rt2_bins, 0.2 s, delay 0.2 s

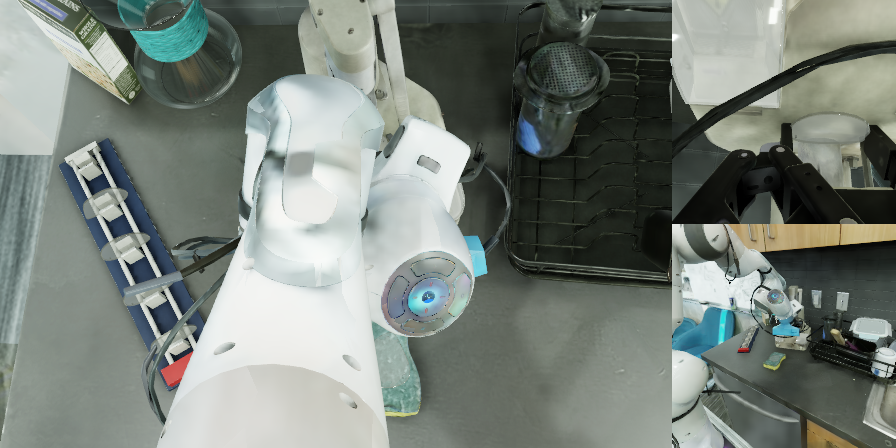R 667 48 89, 64 19 -74, -28 96 0, 57. Camera 323 -10 888, 31 11 -95, 3 -99 -10

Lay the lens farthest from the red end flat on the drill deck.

0 128 128 128 128 128 128 206
